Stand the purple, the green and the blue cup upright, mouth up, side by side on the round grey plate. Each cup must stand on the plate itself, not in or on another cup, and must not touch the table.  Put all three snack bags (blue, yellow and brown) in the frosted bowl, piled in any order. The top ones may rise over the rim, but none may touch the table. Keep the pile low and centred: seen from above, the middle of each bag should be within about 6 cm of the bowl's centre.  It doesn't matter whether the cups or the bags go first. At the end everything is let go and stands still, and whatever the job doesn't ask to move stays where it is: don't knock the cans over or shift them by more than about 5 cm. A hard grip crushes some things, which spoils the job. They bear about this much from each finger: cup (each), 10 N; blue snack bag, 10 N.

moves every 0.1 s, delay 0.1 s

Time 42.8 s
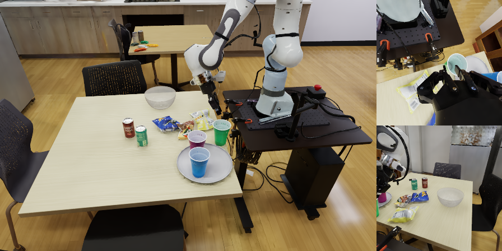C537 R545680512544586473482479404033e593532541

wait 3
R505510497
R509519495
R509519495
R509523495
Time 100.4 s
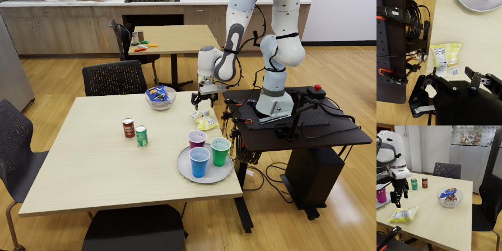C537 R526695542500600501406500467087e587534540

R501498500
R501498500
R501498500
R501498500
R501498500
R501498500
R501498499
R501498499
R502498499
R502498499
R502499500
R502499500
R503500500
R503500500
R502500500
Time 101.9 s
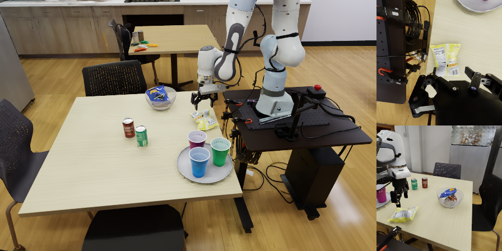C537 R526694542500600500406500467087e587534540

hold
hold
hold
R500513500
R501526501500499500500
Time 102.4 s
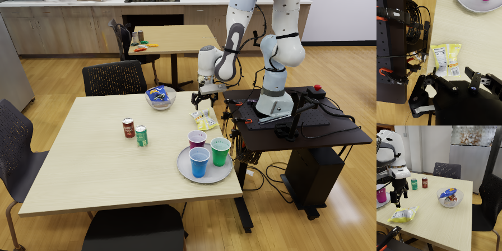C537 R527694542500600500406500467087e587534540

R500537501
R498546503501498501500
R495547503
R493545502
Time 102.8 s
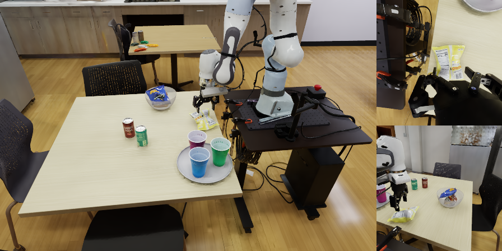C537 R529701541500600498406500466087e581537540

R491538501
R490533499
R490524498
R491518498
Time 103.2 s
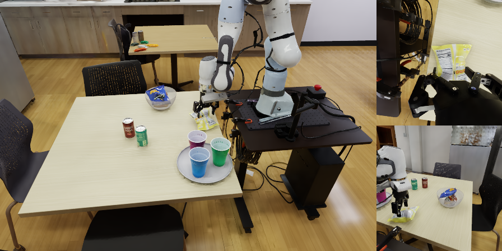C537 R529709542501600499406501465087e572543540

R492513497501500501460
R492511497501500501460
R493510498501500502460
R493510498501500501460
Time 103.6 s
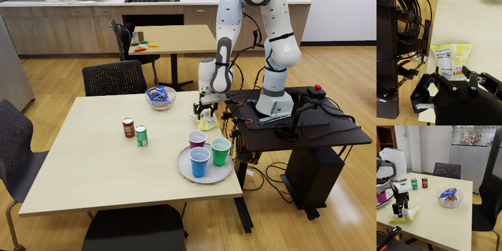C537 R528710542501600499406501465064e569544540

R495509498501500501462
R496508498501500501472
R498505498501500500482
R499504498500500500483
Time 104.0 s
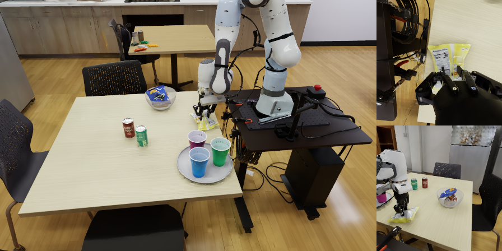C537 R527712542500600500406500465042e568545540

R499503499500500500483
R500503499500500500483
R500503499
R500503500
R500503500
R500503500
R501497500
R501491500
R501477500
R501464500
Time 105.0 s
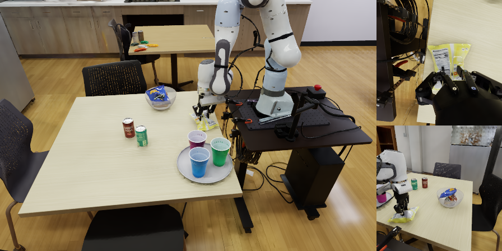C537 R526712542499600500406500465043e569545539

R502455498
R505449495
R509458494
R514470494
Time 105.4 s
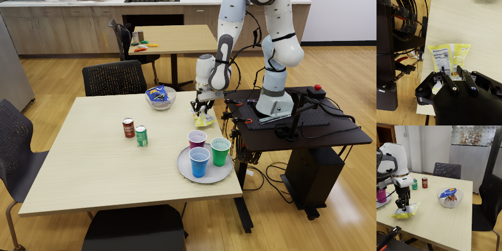C537 R523704543498600502407499464042e575541537

R516481496
R516488497
R514491498
R513491497
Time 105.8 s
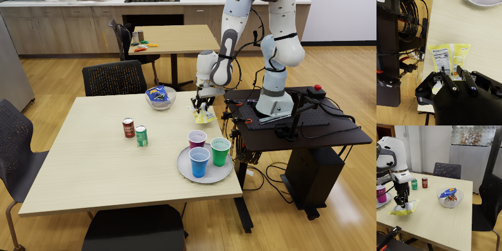C537 R524700542498600501406499465042e581538537

R510491497
R506492497
R503494498
R500497499
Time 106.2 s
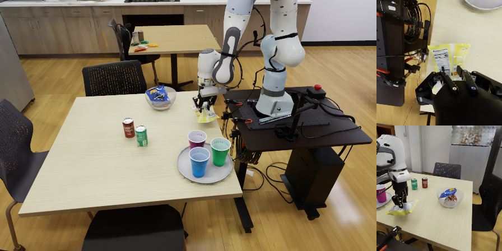C537 R527698542500600500406500465042e583536539

hold
R498502501
R498503501
R498503501
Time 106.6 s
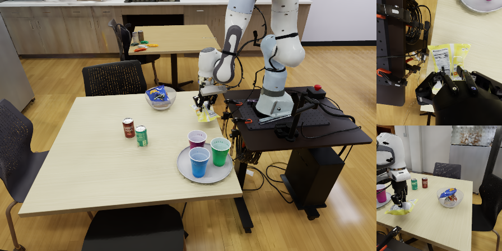C537 R527697542500600499406500465042e585535539

R498503501
R498503501
R498503501
R498503501
R498503501
R498502501
R497501501
R497501500
R498500500
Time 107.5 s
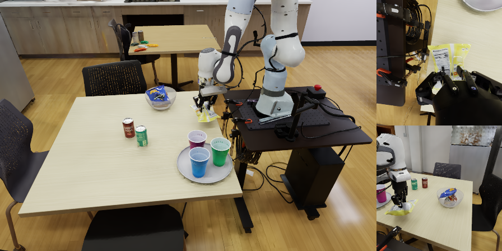C537 R527697542500600500406500465042e584536539

hold
hold
hold
R493489505
R486479510
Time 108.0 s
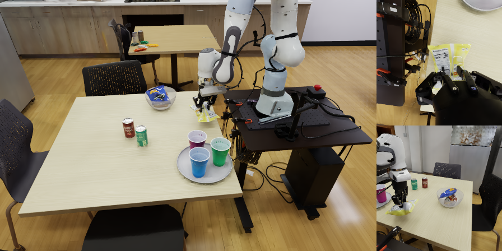C537 R527697542500600500406500465042e584536539

R480470515
R477463516
R475460517
R475461517
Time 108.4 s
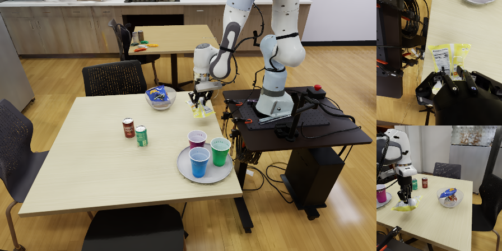C537 R519690548499600501406500465042e587534542

R474464518
R473467520
R471471522
R470473525
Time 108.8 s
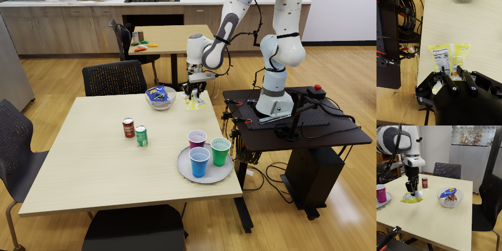C537 R509682553499600501406499466042e590533545

R469475526
R468478527500500498490
R467482528
R466486528
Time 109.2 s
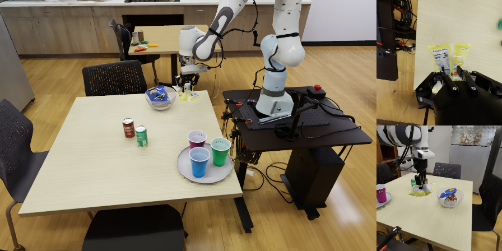C537 R500674561498600501406499467042e589533546

R464489528
R463491528
R461493527
R461494527
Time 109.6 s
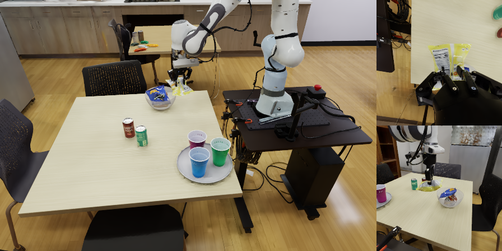C537 R489670569499600502406499467042e584536546

R460496527
R460498526
R459500526497500499490
R458502525497500499490
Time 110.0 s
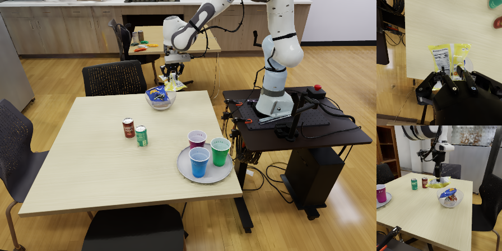C537 R479668578499600503405500467042e576540546

R458505525497500499490
R457507524497499498490
R459515522497499498490
R463521519497499499490
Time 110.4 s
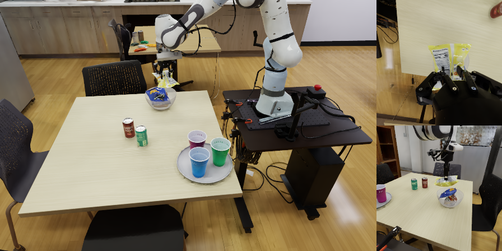C537 R468668586499600503405500468042e567546547

R472520512497499499490
R482523505497499499490
R490522500496499499490
R494521497496499499490
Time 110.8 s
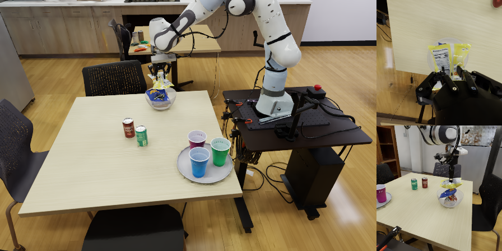C537 R462674590500600503405501468042e560552548

R495518497496499500490
R495515497497500501490
R495512498497500501490
R495511498497500502490
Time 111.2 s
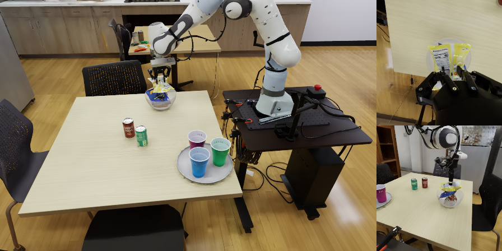C537 R462679590502600503405503468042e557555548

R494511498497500502490
R494512499497500503490
R494511499497499503490
R494508499497499502490
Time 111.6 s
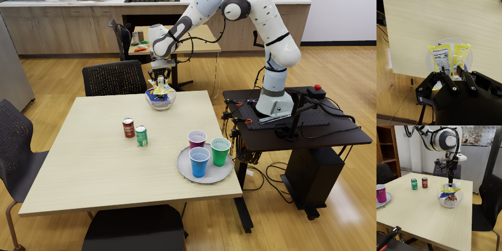C537 R462682589502600502405503468042e556556548

R495505499497499502490
R494503499498500502490
R495502498498500502490
R495502498497500502490
